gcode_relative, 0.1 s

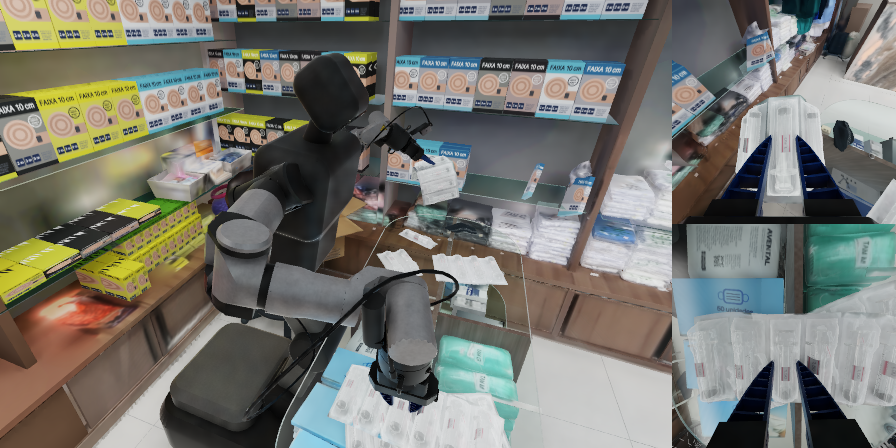R 341 -383 42, 1 21 -98, 100 -2 0, 29. L 247 607 210, 74 37 -56, 45 -89 1, 31. Camera 378 -844 693, -31 82 -48, 94 35 0

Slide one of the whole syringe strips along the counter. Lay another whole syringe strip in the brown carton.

T1 G91 G1 X0.0 Y0.0 Z0.0 A0.0 B0.0 C0.0 S0.0
T2 G91 G1 X-10.5 Y7.8 Z-3.9 A0.0 B0.0 C2.3 S0.0
